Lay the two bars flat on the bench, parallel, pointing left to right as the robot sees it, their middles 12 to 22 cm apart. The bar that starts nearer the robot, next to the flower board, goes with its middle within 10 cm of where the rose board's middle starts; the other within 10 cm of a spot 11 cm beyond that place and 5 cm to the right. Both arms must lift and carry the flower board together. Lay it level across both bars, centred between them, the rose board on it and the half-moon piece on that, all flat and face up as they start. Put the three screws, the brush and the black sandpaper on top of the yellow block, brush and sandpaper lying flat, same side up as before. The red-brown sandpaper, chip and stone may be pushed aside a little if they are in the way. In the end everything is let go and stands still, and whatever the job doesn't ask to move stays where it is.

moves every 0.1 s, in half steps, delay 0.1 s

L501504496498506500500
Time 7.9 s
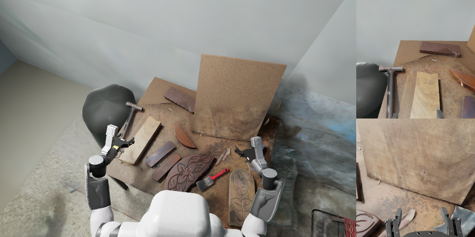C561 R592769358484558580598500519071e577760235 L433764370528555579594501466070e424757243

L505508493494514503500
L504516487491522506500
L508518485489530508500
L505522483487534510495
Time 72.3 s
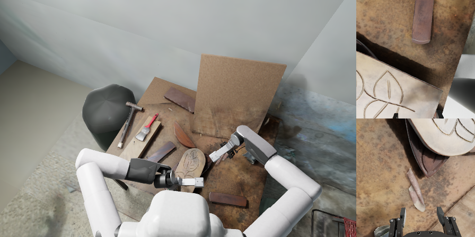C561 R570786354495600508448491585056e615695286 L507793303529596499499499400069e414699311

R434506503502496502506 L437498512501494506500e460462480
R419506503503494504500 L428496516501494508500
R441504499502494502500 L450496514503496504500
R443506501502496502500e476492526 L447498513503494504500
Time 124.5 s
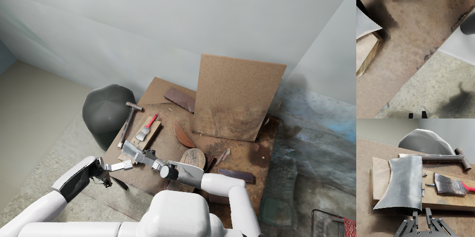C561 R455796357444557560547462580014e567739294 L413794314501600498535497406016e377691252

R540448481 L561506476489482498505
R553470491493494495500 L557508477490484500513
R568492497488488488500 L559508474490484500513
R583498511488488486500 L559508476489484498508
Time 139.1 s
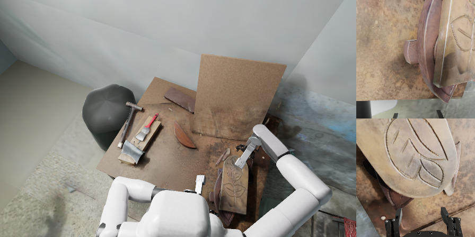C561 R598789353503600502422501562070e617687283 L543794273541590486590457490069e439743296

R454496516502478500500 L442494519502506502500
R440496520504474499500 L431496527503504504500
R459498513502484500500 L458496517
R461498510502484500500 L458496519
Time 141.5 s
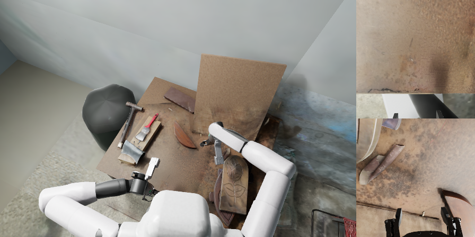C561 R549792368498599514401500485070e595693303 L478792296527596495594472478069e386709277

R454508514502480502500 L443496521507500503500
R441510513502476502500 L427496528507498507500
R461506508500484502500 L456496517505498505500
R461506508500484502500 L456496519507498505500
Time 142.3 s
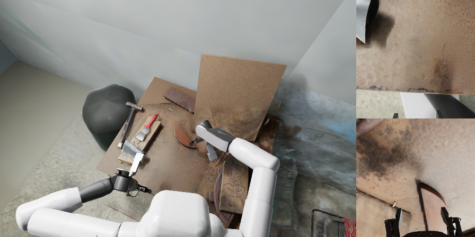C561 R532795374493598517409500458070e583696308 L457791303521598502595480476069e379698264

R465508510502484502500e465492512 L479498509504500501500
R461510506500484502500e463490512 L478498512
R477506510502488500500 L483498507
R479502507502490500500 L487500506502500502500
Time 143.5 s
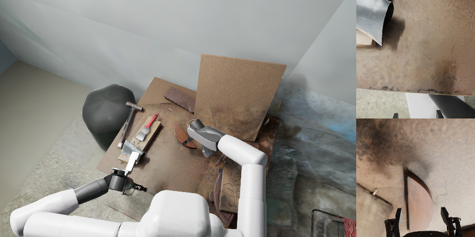C561 R521798377489598517418500443070e572694312 L451791305519598505595483476069e378695261

R498504498
hold
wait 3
R500516500
R500532500
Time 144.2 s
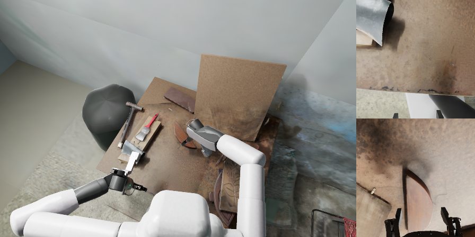C561 R520798377488598517419500442070e570695312 L451791305519598505596483476069e378695261

R498548502
R496554503
R495552505
R493550507
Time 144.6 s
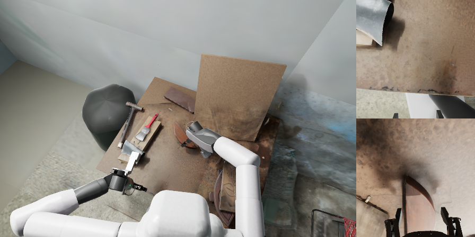C561 R520807378488598517419500442070e566700312 L451791305519598505596483476069e378695261

R488534514
R484520517
R485508521
R487506518
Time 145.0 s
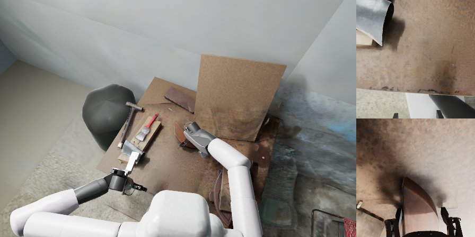C561 R518813381488598516419500442070e559706311 L451791305519598505596483476069e378695261

R492504511
R496502503
R502500500500498500472
R502500500500498500472
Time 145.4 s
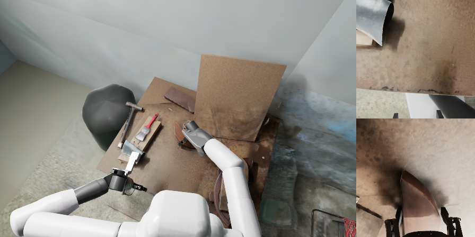C561 R516814383488598516419500442066e554708311 L451791305519598505596483476069e378695261

R502500502500500500481
R500500502502500500481
R500500500500500500481
R500486500
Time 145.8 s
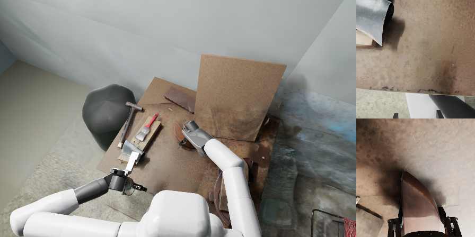C561 R516814383488598517419500441062e555708311 L451791305519598505596483476069e378695261

R500472502
R498452502
R500440500e544462507
R500446500e541468506
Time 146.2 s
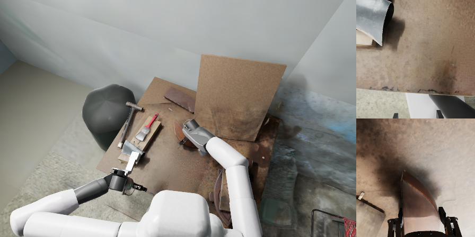C561 R517808382489598516419500441062e558704312 L451791305519598505596483476069e378695261

R498456500
R496476499
R496488503
R498496500
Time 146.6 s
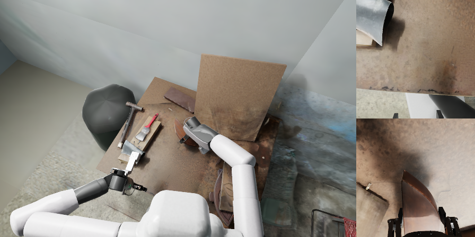C561 R517801382488598516419500441062e563700312 L451791305519598505596483476069e378695261

R498496500
R498496500
R496496503
hold
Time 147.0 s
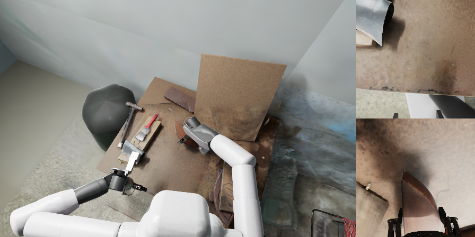C561 R517801382488598516419500441062e564700312 L451791305519598505596483476069e378695261

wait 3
R512490486500502500490
R524482472500506500490
R538476461500510500490
R543472455502510502490
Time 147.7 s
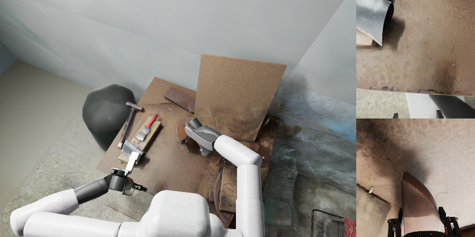C561 R520799378489598517417500444062e570697312 L451791305519598505596483476069e378695261

R543474455502508502490
R545476452500510500490e566466479
R544478448500510500490e563466476
R552480447500510498490
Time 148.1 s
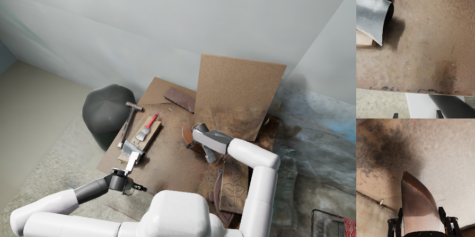C561 R528794368490598518413500450062e585692308 L451791305519598505596483476069e378695261

R535490468500508500490
R533490468500506500490
R541486455500510500490
R552484445500512500490
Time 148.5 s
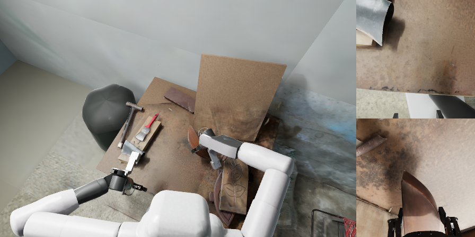C561 R535791360491598518410500456062e594688303 L451791305519598505596483476069e378695261

R533488466500506500490
R533488466500506500490
R541486455500510500490
R552486443500512498490
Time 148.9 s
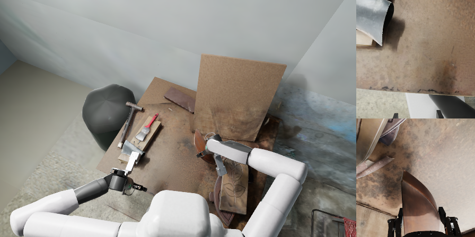C561 R543788352492598519408500461062e604685297 L451791305519598505596483476069e378695261

R533490464500508500490
R531488465500508500490
R541486455500510500490
R550484445500512500490
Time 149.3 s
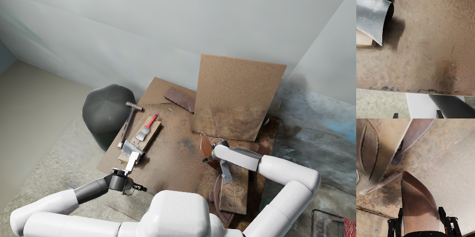C561 R550785343493598519406500467062e612684289 L451791305519598505596483476069e378695261

R533490466500508500490
R531490465500508500490e531510454
R541486453500510500490e541512439
R547484442498512500490
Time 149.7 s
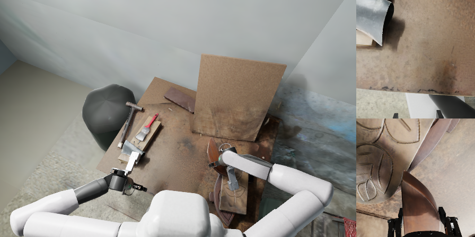C561 R558782335495598520404500473062e619684279 L451791305519598505596483476069e378695261

R529490465500508500490
R529490465500508500490
R541486453500510500490
R550484443500512500490
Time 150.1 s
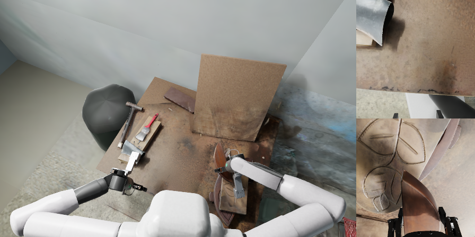C561 R565780327496598520402500480062e625685268 L451791305519598505596483476069e378695261

R531490465500508500490
R531494465500508500490
R541496453500510500490
R549496441500512500490
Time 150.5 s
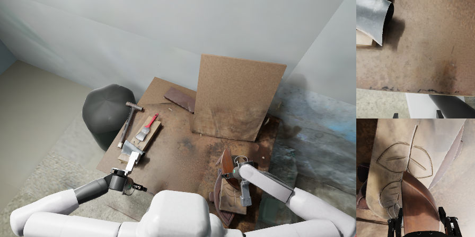C561 R573777318497598520401500486062e629687254 L451791305519598505596483476069e378695261

R530498463500508500490
R525518468500508500490
R532534462500508500490
R531540453496510503490
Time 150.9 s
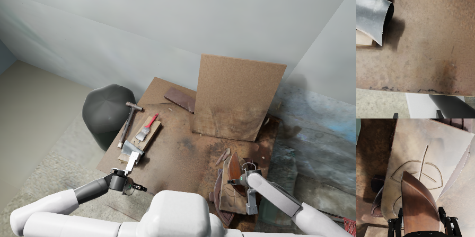C561 R580779311499598522400501492062e631691240 L451791305519598505596483476069e378695261

R519524469498506500490
R506526485
R499534492
R501536492
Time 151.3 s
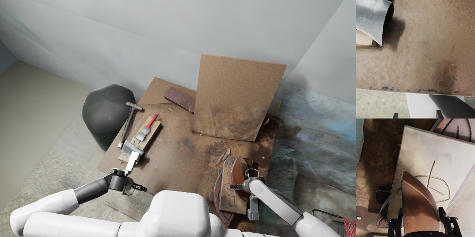C561 R584784307499598522400501495062e630693234 L451791305519598505596483476069e378695261

R501528492
R501522494
R501516496
R501514496
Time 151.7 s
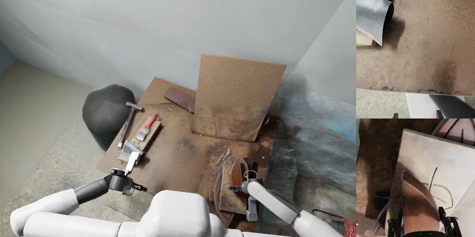C561 R584789306499598521400500495062e630692236 L451791305519598505596483476069e378695261

R501514496
R499516496
R499516496
R501516496
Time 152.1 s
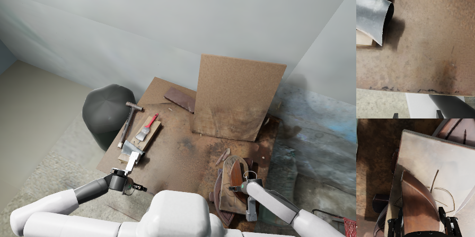C561 R584791306499598521400500495062e630692237 L451791305519598505596483476069e378695261

R501510496
R501506496
R500504498498500500514
R500502498498500500510
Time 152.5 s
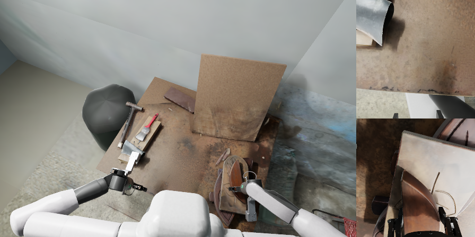C561 R584793306499598521400500495062e631692238 L451791305519598505596483476069e378695261

R500502498500500500508
hold
R499502496
R499502496
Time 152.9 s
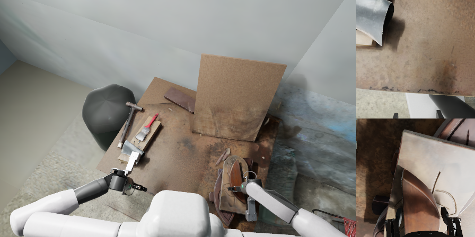C561 R584793306500598521400501495070e631692238 L451791305519598505596483476069e378695261

hold
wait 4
R499486496
R499472494
R500448500
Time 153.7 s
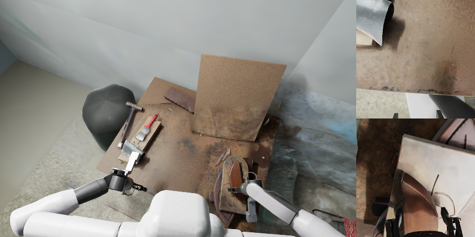C561 R584792304499598520400500495070e630692236 L451791305519598505596483476069e378695261

R502434500
R503424504
R503420506
R501434508
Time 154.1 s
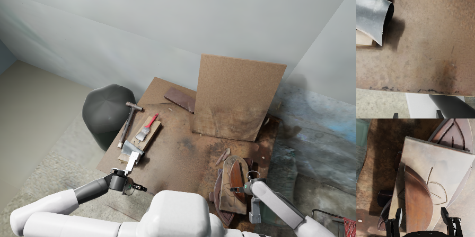C561 R584779302499598519400500495070e630694229 L451791305519598505596483476069e378695261

R501452508e499494494
R503474506e500492500
R502492502
hold
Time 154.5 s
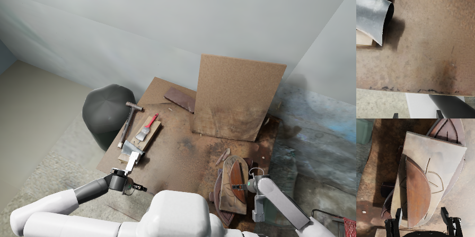C561 R584771304498598519400499495070e629694227 L451791305519598505596483476069e378695261

hold
hold
hold
hold
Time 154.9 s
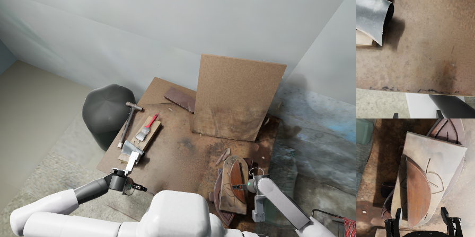C561 R584771304499598519400499495070e629694227 L451791305519598505596483476069e378695261

hold
hold
hold
hold
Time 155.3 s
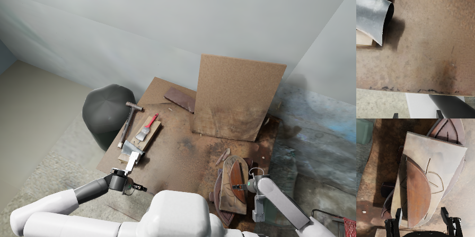C561 R584771304499598519400500495070e629694227 L451791305519598505596483476069e378695261

hold
hold
hold
hold
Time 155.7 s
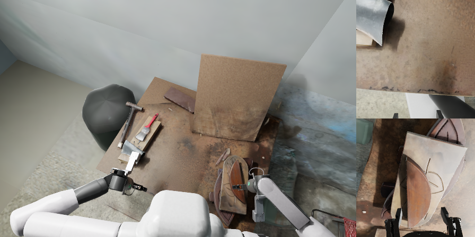C561 R584771304499598519400500495070e629694227 L451791305519598505596483476069e378695261

done
